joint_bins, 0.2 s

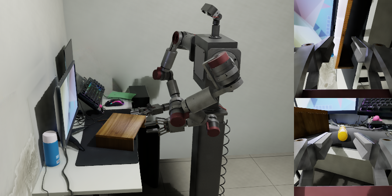R joints -77 77 -7 -62 104 -85 -44, 396 -205 18, 95 29 -6, 29 -96 0, 42. L joints 32 100 62 -104 -1 130 -76, 339 142 80, 96 -19 -19, -21 -13 -97, 34. Camera 520 1773 856, -10 -93 -34, -99 11 0

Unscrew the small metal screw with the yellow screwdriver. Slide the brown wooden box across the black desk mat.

128 128 128 128 128 128 128 128 136 126 131 140 142 126 140 107
